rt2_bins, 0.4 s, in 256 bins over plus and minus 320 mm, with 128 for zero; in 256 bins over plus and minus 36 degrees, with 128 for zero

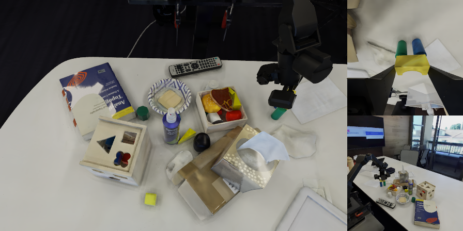R 479 248 99, 20 36 -91, -87 48 0, 57. Camera 848 -110 693, -45 0 -89, -1 100 0

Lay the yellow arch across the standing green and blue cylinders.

0 128 128 125 128 128 128 208
